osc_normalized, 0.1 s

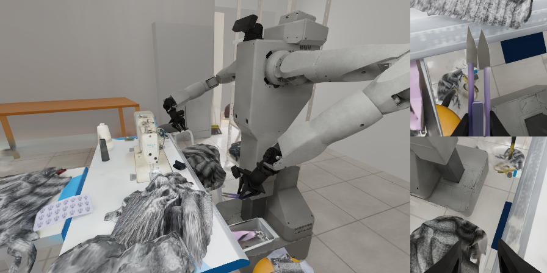R 389 -340 103, -31 58 -75, 93 35 -11, 35. L 319 357 37, 45 -29 -84, -27 -95 18, 19. Camera 684 955 537, -32 -88 -34, -94 34 0

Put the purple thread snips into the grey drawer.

[-0.016, -0.042, -0.023, -0.058, -0.014, 0.029, 0.18, 0.006, 0.069, -0.012, 0.040, 0.018, 0.026, 1.00]
